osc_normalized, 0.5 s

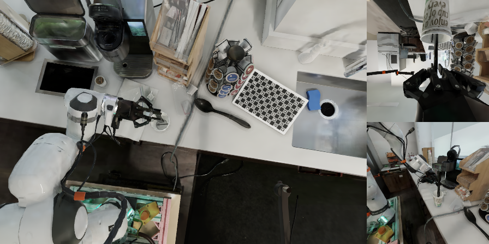R 442 -164 208, -4 -97 -25, 100 -4 -1, 21. Camera 276 -288 1127, 17 2 -99, 13 -99 0

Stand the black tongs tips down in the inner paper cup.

[-0.024, 0.001, -0.082, 0.000, 0.000, 0.000, 0.99]
